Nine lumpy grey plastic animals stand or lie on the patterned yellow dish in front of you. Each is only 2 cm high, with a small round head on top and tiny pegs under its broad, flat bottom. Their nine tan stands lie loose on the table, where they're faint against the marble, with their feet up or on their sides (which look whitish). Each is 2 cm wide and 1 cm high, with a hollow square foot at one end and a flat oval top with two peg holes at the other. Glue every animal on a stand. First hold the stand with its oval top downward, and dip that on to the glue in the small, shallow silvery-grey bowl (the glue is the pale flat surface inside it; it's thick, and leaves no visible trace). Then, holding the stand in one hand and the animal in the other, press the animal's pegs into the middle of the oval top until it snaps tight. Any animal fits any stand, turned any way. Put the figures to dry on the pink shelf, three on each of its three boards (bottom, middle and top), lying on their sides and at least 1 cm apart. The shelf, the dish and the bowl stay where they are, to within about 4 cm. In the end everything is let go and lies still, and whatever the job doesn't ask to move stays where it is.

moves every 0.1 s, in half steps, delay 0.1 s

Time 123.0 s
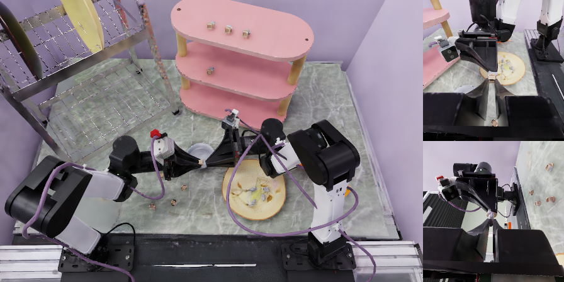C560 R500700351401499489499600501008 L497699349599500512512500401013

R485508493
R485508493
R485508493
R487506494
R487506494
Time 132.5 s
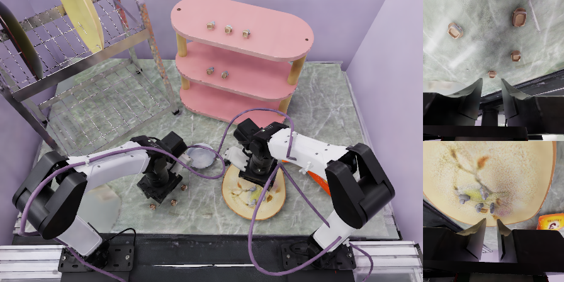C560 R547727344500600500534500594022 L462730334503600504578501438039

L480502479489500507500
L482500480489500507500
L483500482491500506500
L488500486494500506500
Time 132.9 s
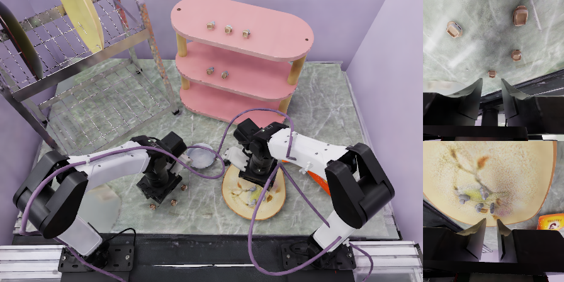C560 R547727344500600500534500594022 L462730333502600503578500438039

L492500490
L496500495
hold
hold
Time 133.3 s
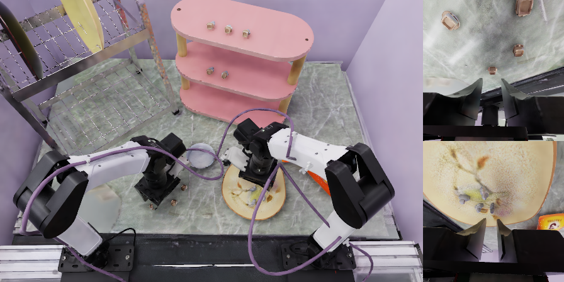C560 R547727344500600500534500594022 L460730332500600500578500438039

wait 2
R499508502 L502508504
R498516503502502501500 L502516504501502498500
R498524503 L502524504
R497526505 L504528505
R494526510503504502500 L508528510504504498500
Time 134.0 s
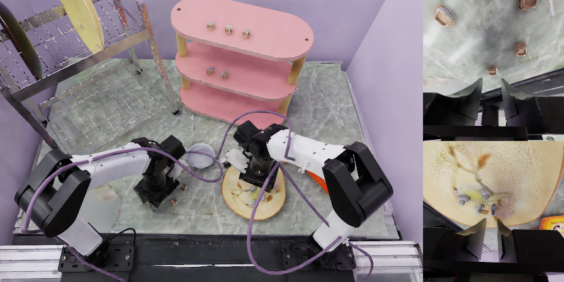C560 R548729343502600498534501594022 L459732330498600498578501437039

R493524512504504505500 L510526511505504496500
R491524511504504505500 L512518512505504496500
R492522509504506505500 L512510512505504496500
R494514510505506503500 L512504512505502496500
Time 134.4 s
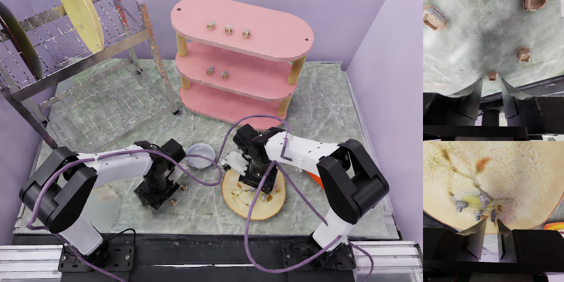C560 R548733343502600498534501594022 L459736330497600497577501437039

R494508510505506503500 L512502512505502496500
R494502510505504503500 L510500511505502496500
R495500509503504502500 L510500511505502496500
R496500507 L508500510
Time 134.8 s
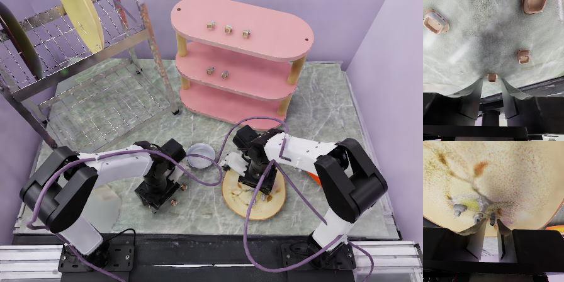C560 R547734343501600498534501594022 L459736330498600498577500437039

R496500507 L508500507
R496500507 L504500505
R497500505
R497500505
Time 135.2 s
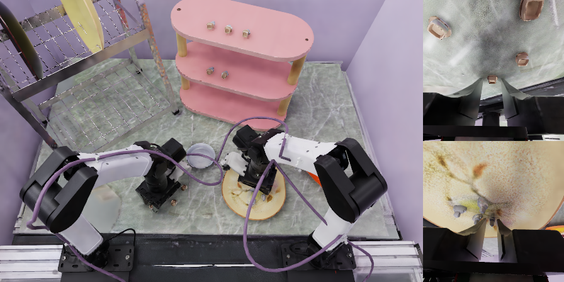C560 R547735344501600499535501594022 L460736331499600500577500436039

R498498503
hold
hold
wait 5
R499498502500500500483 L500498500500500500471
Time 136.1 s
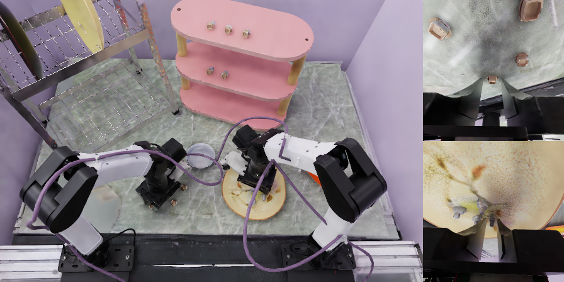C560 R547735344501600499536500593022 L460736331499600500577500436039

R499498502500500500483 L500498500500500500471
R499498502500500500489 L500498500500500500478
hold
hold
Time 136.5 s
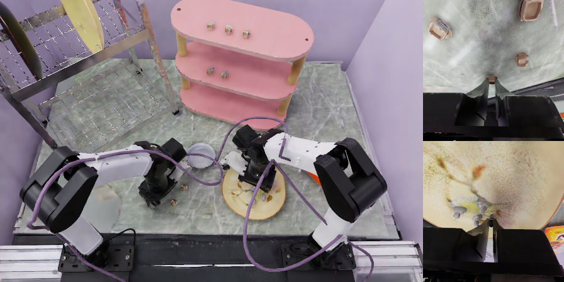C560 R547735344501600499536500593009 L460736331499600500577500436013

hold
L500500500500500500505
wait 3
R505474491496500500500
R508446484492500498500
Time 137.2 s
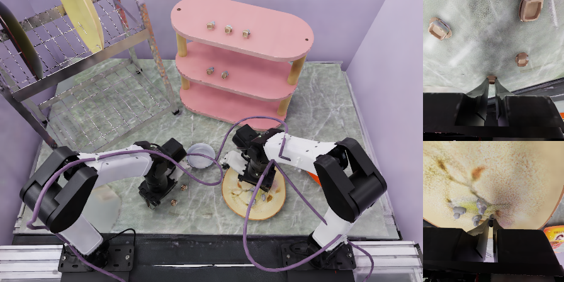C560 R546734344500600500536500593009 L460736331499600500577500436013

R511426481483504513500 L498478496499500502500
R511414481477510530500 L494456491495502504500
R525418482466520552500 L511440513496514502500
R535426484458526566500 L529430537500524500500
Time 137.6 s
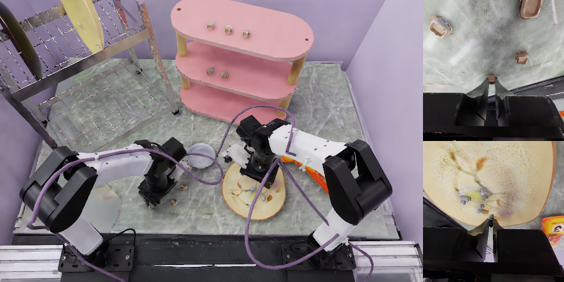C560 R547726345494600494540508591009 L460734331498600499577500436013

R543438484451530573500 L561442570500544500500
R544442482450532578500 L581462589496558502500
R539450486454530572500 L592484596490568508500
R535456489456530569500 L593492597489572510500
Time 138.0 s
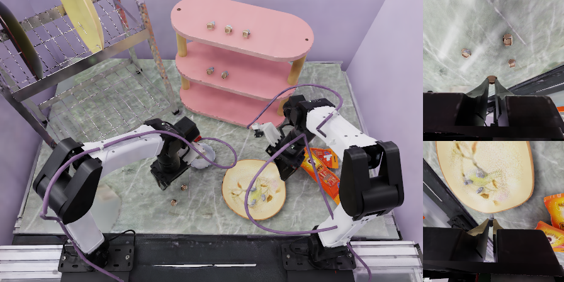C560 R559718347463591481554538575009 L471725345501600502564501423013

R523464488466522556500 L593488597490572508500
R515468490475518545500 L595484598491570506500
R502472489484510535500 L589492589494560506500
R495476490490506529500 L580502579497550505500
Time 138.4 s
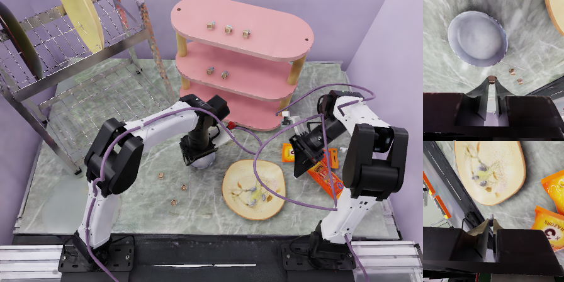C560 R567715349441577476554560559009 L490724365501600502537501407013

R487480490493502524500 L550524545497534505500
R486482489496502518500 L526538518494522506500
R487484490496502514500 L503548495493514508500
R487484490497502512500 L500550493495508504500
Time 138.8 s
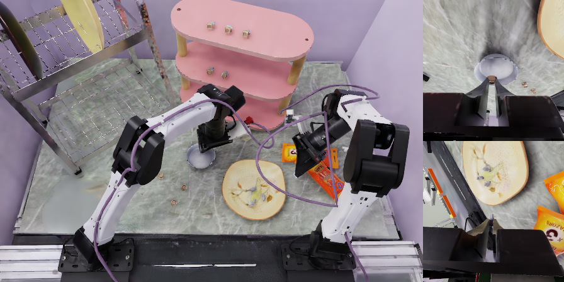C560 R567714349436573474551565557009 L499727375501600502521502402013

R487486490497502512500 L502546492498506503500
R489486491497502512500 L501546491
R491488492498502511500 L504538493
R492490493499500506500 L505536496
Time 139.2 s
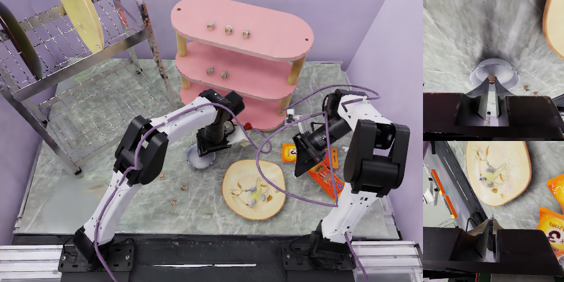C560 R566713348434570474549567556009 L498732374499600500520500402013

R494494494 L507528497
R498498496 L507522497
L506518494
L502518492
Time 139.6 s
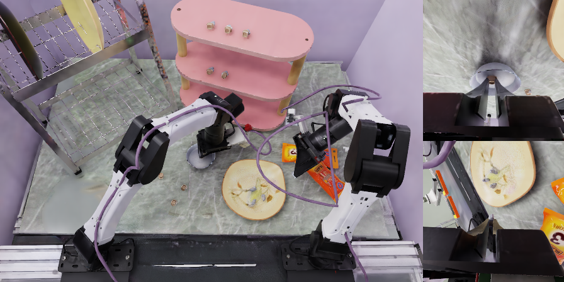C560 R565712348432568474548568555009 L498734374500600501519501402013

L502518492
L502516492
L502516492
L501516494
L501516494
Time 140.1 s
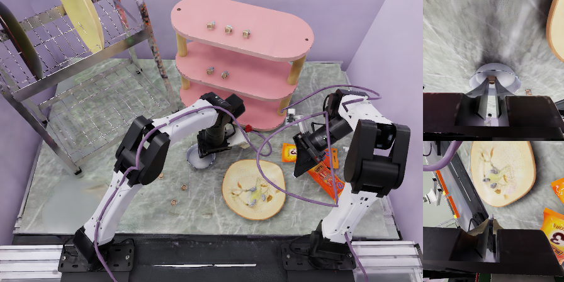C560 R565712348432568474548568555009 L498734374499600502518502402013

L501516494
L501514494
L501514494
L501514494
L501514494
L501514494
L501514494
R472496511495512511500 L501488494
R443490524489526522500 L502462492494500499500
R413494550493554535500 L515440490496502479500
R394502571495578544500 L530416490500504458500
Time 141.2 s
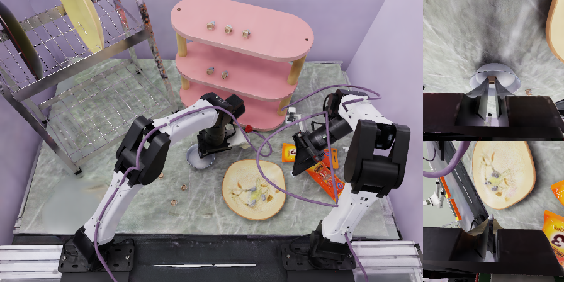C560 R563712349428566477548571552009 L498734374499600501518502402013

R385500573493584554500 L535394489501502428500
R385484577495584562500 L544366494503498399500
R388466572492564568500 L541352506513494382500
R390456557485544571500 L533350522522492375500
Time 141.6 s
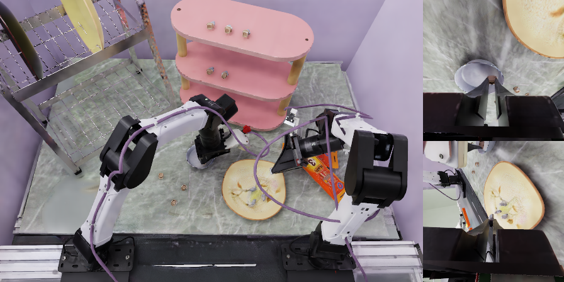C560 R548715352414550503549583526009 L500728366522597495516491402013

R392444542477522568500 L524360515528494374500
R395436527475508564500 L524368503531498376500
R395424511472494558500 L521368489533502377500
R395416499472486553500 L515358483535506376500
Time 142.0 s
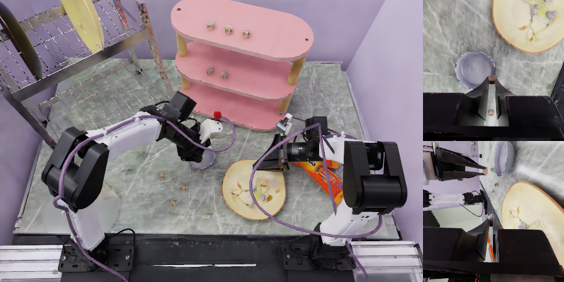C560 R535713355405530513531595508009 L496719362566575503518488402013

R394414489480478549500 L507348476539514378500
R396418479486474546500 L499344467545524384500
R397428473498476541500 L497350466550528399500
R397434470512482538500 L494358464554530416500
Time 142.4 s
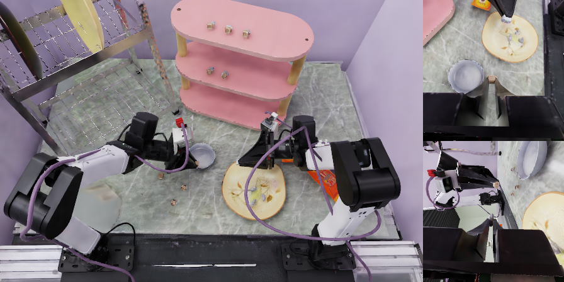C560 R523707355401515506514599498009 L494712355593535508513488401013

R398450471512486531500 L507384469542522432500
R402466476509492524500 L517408475528514447500
R421476484507498519500 L523440488514508466500
R447480498506504513500 L524464498504504482500
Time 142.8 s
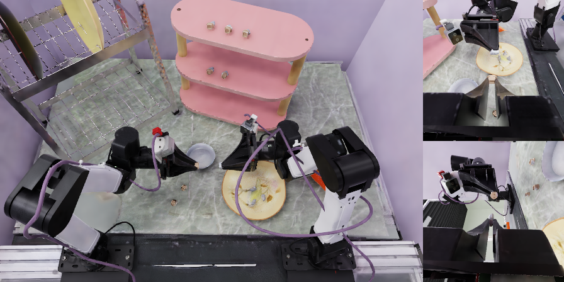C560 R510704350400505496505600496009 L494704350600507503503497400013

R474480512510508511500 L518462501506504490500
R486484515509508508500 L509464508507500492500
R488490512509506505500 L503468514506498494500
R489494510509504505500 L502468515506498494500
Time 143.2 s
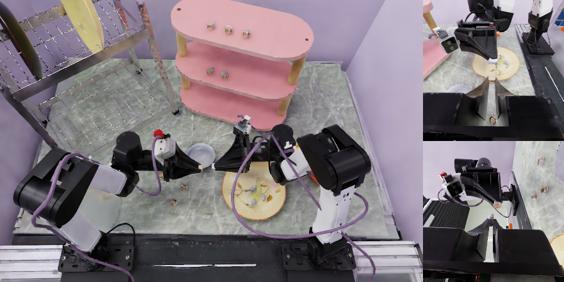C560 R507702349400502497502600496009 L497704348600503500501497400013

R489496510509504505500 L502470515506498494500
R490496508509504505500 L502470515506498494500
R490496508510504503500 L502470515506498494500
R493492508510502503500 L502474513506498494500
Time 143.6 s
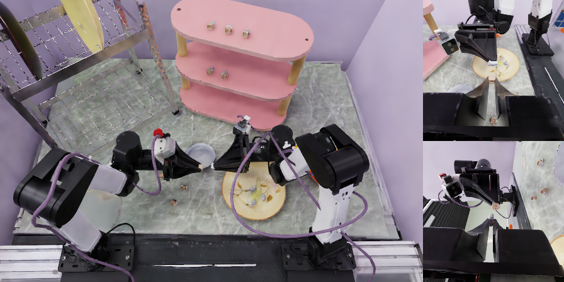C560 R506702349400501498501600496009 L497702348600502501501497400013

R496492507508502502500 L499482509505498496500
R499492506505500503500 L500490504
R500496504 L499494502
L499496502
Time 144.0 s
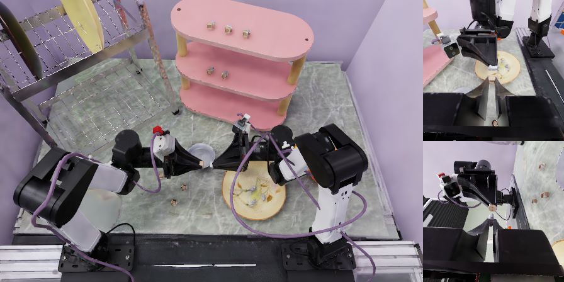C560 R505701350400500499500600500009 L497700349600500501501499400013

hold
hold
hold
hold
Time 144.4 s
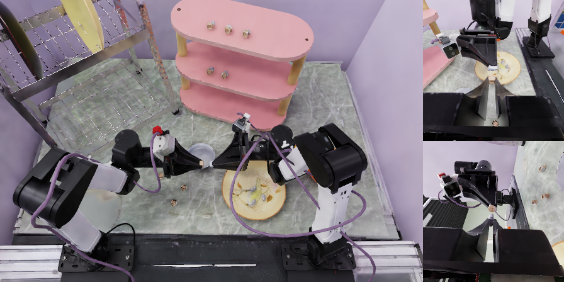C560 R505701351400499499499600500009 L497700349600500501501499400013

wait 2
R496502500499500497500
R490504501
R486504501
R479504499
R478504501
R479504504
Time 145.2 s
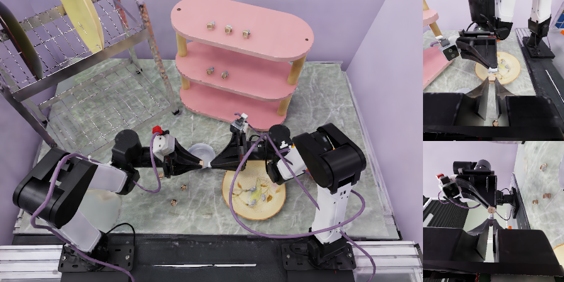C560 R504701350400500498500600499009 L497700349600500500500499400013

R480506502
R478506501
R479506499
R478506498
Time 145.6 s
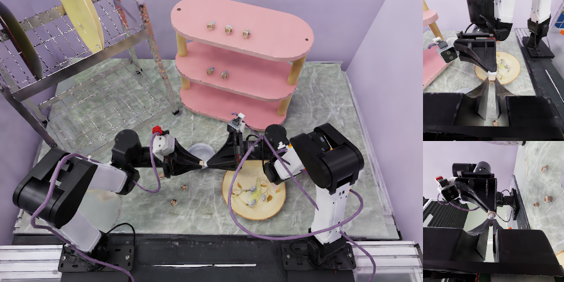C560 R501701351400500498500600499009 L497700349600500500500499400013

R485506498
R486506496
R487506494 L502500497
R488506493
